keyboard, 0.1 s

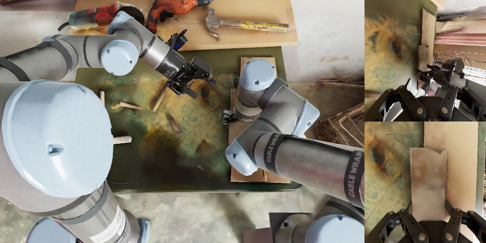R 162 819 336, 4 100 0, 99 -4 -12, 88. L 42 702 406, 75 59 -32, 61 -79 -1, 88. Camera 839, -4 92 40, 100 4 0

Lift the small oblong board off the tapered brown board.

R> f1
